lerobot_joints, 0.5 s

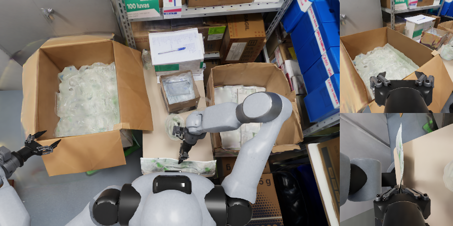R joints -122 -74 61 117 99 -24 -36, 184 -33 113, -49 25 -84, 86 -3 -51, 6. L joints 126 -41 -110 -94 -38 25 75, 289 567 280, 69 -40 -60, -48 -88 4, 90. Camera 48 -5 1307, 33 2 -95, 1 -100 -2
{"right_j1.pos": -121.6, "right_j2.pos": -73.5, "right_j3.pos": 61.4, "right_j4.pos": 117.3, "right_j5.pos": 98.5, "right_j6.pos": -24.1, "right_j7.pos": -35.5, "right_grip.pos": 7, "left_j1.pos": 125.7, "left_j2.pos": -40.8, "left_j3.pos": -110.2, "left_j4.pos": -94.2, "left_j5.pos": -38.0, "left_j6.pos": 24.6, "left_j7.pos": 75.0, "left_grip.pos": 100}

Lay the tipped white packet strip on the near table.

{"right_j1.pos": -124.2, "right_j2.pos": -74.1, "right_j3.pos": 62.7, "right_j4.pos": 117.2, "right_j5.pos": 97.9, "right_j6.pos": -23.6, "right_j7.pos": -33.3, "right_grip.pos": 4, "left_j1.pos": 125.7, "left_j2.pos": -40.8, "left_j3.pos": -110.2, "left_j4.pos": -94.2, "left_j5.pos": -38.0, "left_j6.pos": 24.6, "left_j7.pos": 75.0, "left_grip.pos": 100}
